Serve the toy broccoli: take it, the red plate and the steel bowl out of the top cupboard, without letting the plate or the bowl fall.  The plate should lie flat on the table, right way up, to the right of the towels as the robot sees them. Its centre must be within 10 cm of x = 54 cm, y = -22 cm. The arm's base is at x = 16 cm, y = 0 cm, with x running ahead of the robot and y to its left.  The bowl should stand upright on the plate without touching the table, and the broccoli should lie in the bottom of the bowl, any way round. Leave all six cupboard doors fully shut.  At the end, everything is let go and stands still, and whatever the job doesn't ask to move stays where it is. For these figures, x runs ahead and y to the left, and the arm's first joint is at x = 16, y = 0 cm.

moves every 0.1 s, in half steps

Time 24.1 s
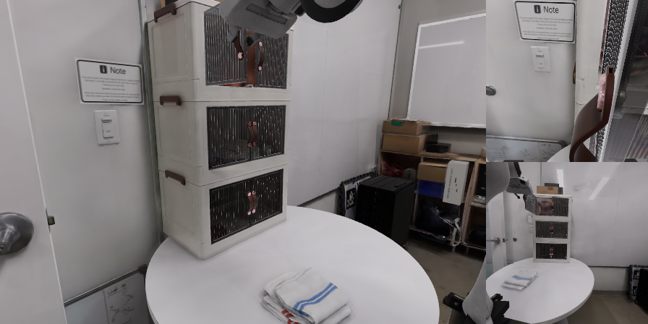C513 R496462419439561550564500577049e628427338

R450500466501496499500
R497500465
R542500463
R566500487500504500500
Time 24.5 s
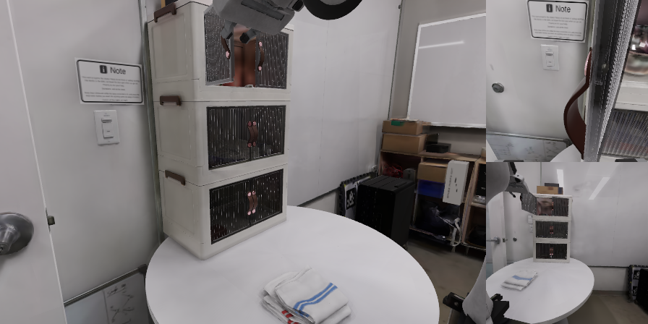C513 R497461412439561550563500578049e629427335

R565502518
R552502547500504500500
R547502543
R549500539500502500500
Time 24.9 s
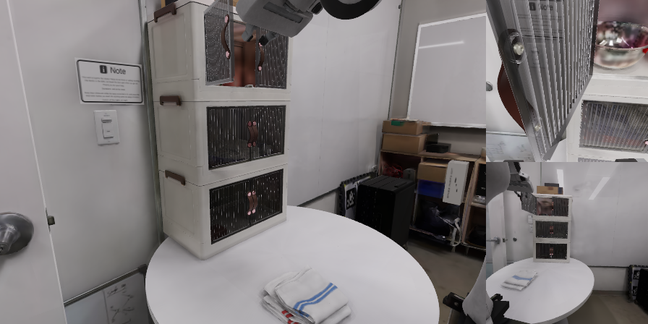C513 R508462420440562551565500576049e635429334

R553500551500504500500
R536502535
R529502534501502501500
R532500545500504503500
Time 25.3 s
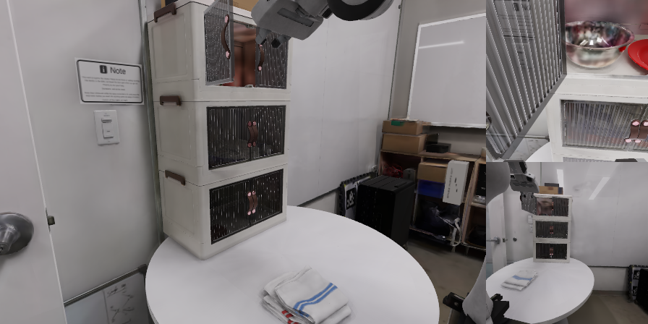C513 R516462428441561553567500574049e638429335

R543500563
R525502541
R516500542501502501500
R520500553501504501500
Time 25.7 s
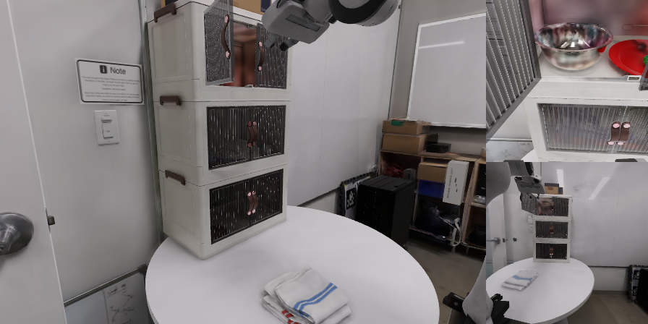C513 R522462438442561554569501573049e638429337

R530500574503506500500
R518500549
R511498545501502501500
R514498556500504503500
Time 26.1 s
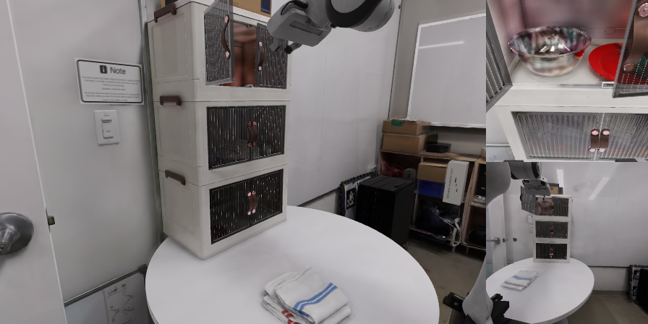C513 R527462450444560557571500570049e636428341

R522500577503506503500
R508500548
R496498543
R494498557503500503500
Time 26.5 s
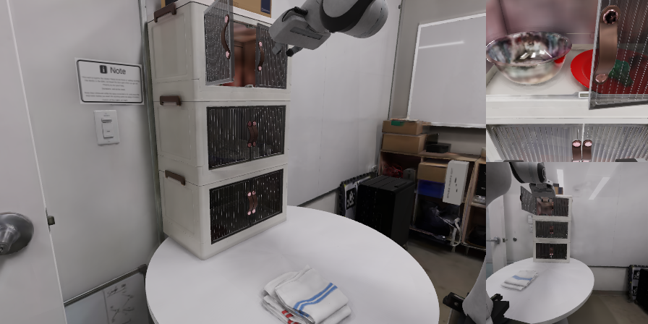C513 R529462461444559559572500569049e632427347

R494498578503502503500
R477502573504502504500
R466496564
R464496567504500504500
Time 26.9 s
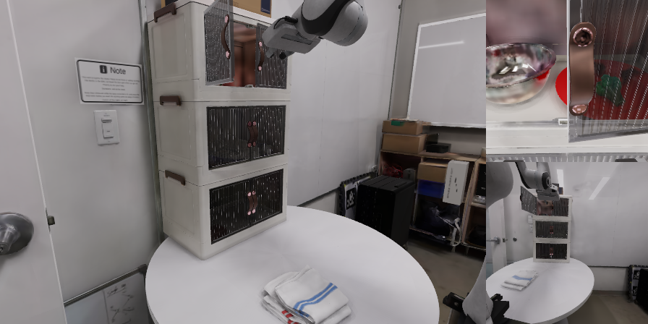C513 R525462475443556561573500568049e623426357

R477498546
R480498534503500503495
R482498529503500503495
R478498536
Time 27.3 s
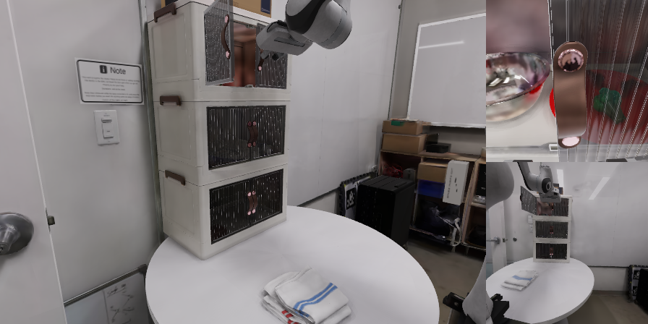C513 R521462483442554562573500568041e615427361

R476502532
R484500523
R490496520
R489498515
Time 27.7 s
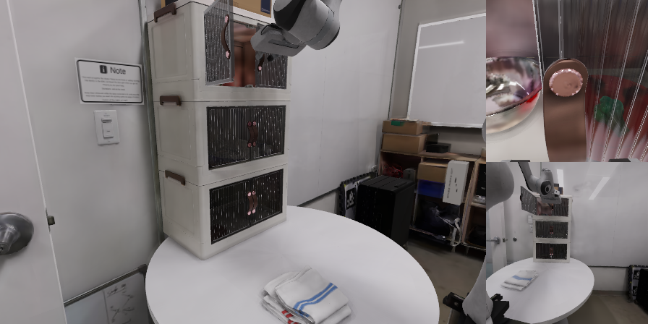C513 R517462487442553562573500568042e608428363

R488500513
R489500512
R489498512
R489500512
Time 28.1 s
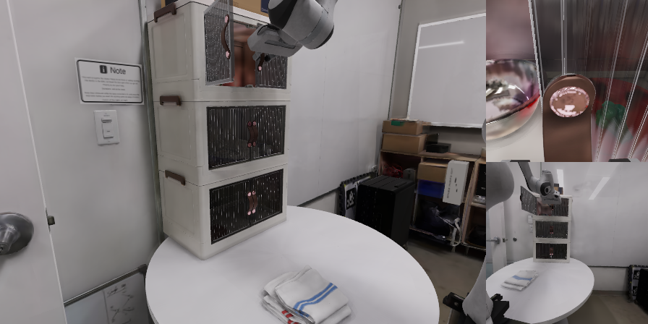C513 R515462489442553562573500568042e604429364

R492502512
R498500509501500501495
R502500504500500500495
R503500503500502500495
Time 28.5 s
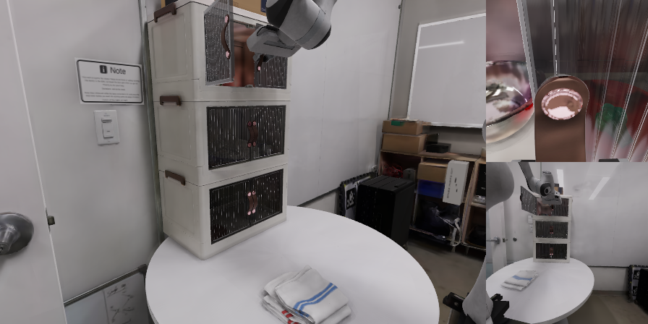C513 R515462491442553562573500568033e603429364

R497500500500500500495
R500500500500500500495
R500500500500500500495
R501500501500502500495
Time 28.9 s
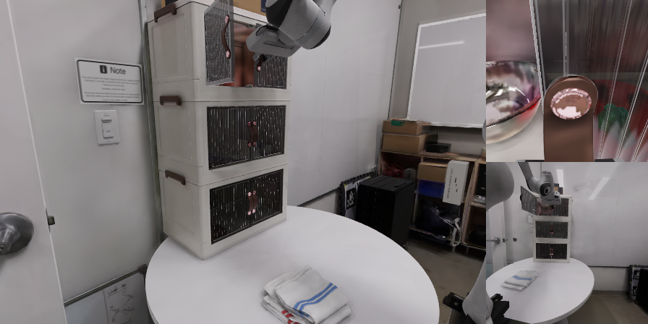C513 R514462490442553562573500568022e603429364

R503500503500502500495
R500500500500500500495
R500500500500500500495
R500500500500500500495
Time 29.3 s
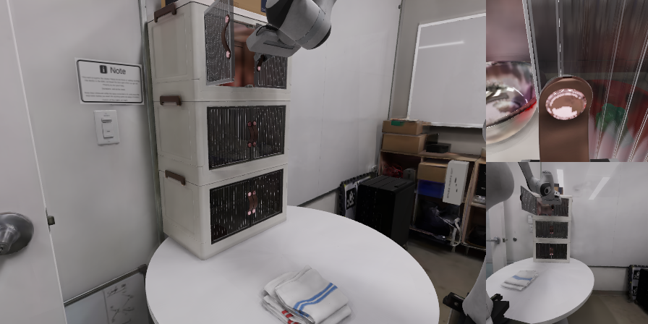C513 R514462490442553562573500568022e603429364

R500500500500500500509
hold
hold
hold
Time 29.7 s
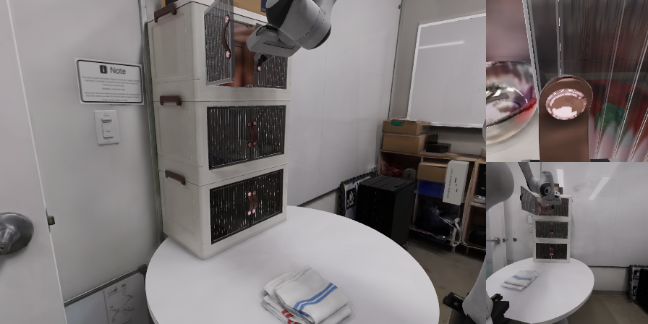C513 R514462490442553562573500568022e604429364

R521500486
R541502473
R559502462499500499500
R562502464
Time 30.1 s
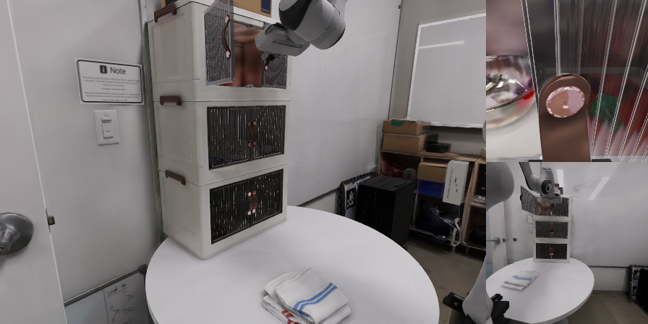C513 R522462485442554562573500568024e613427362

R560502473497502497509
R560502476
R564502477497500497500
R564502480
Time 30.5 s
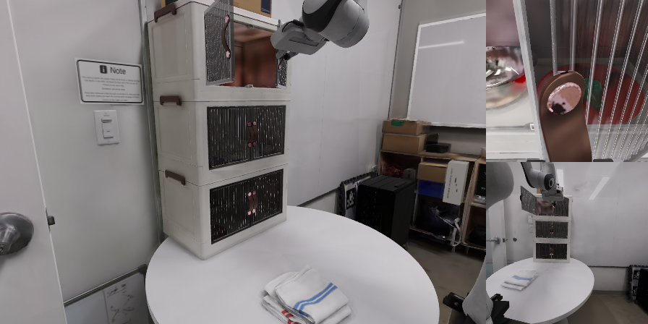C513 R534462481443555561573500568025e625427358

R540502488497500500525
R513500495500500500525
R496500499500500500518
R496500499
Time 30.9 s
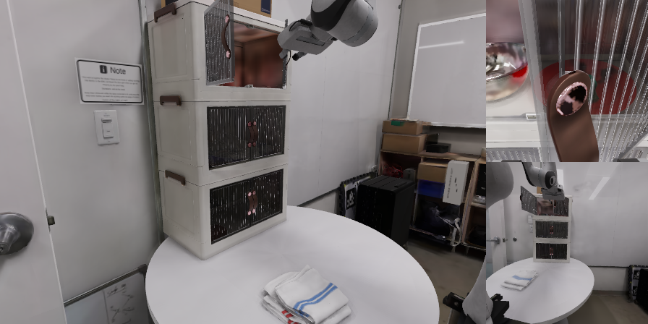C513 R537462480443556561573500568051e628427357

hold
hold
R495500506
R491500513
R485500519
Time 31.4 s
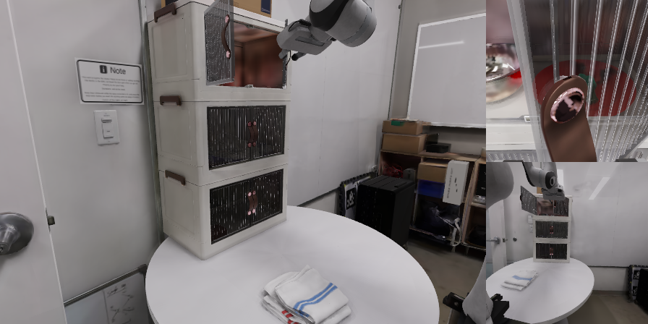C513 R536462481443556561573500568050e627427357

R483500519
R520500510499502499500
R557500503497506497500
R569498498496506496500
